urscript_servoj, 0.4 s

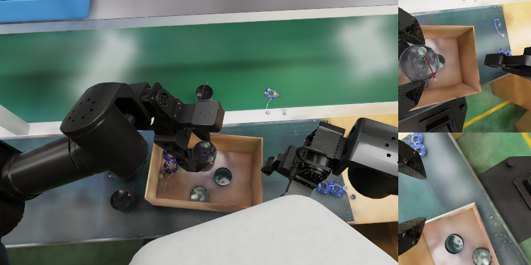R joints -88 -70 105 -143 16 17 79, 280 -195 172, 1 0 -100, 52 85 0, 65. L joints -59 39 -61 -129 4 66 -77, 344 2 234, -14 -46 -88, -96 29 0, 58. Camera 148 28 861, 38 -2 -93, -7 -100 0
servoj([-1.5316, -1.2176, 1.8400, -2.5044, 0.2795, 0.3004, 1.3716]) # right
rq_move(77) # right
servoj([-1.0357, 0.6737, -1.0717, -2.2585, 0.0756, 1.1563, -1.3500]) # left
rq_move(94) # left

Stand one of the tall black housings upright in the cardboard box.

servoj([-1.4981, -1.3024, 1.8355, -2.4900, 0.2953, 0.2590, 1.3583]) # right
rq_move(79) # right
servoj([-1.0346, 0.6732, -1.0717, -2.2649, 0.0755, 1.1562, -1.3505]) # left
rq_move(114) # left
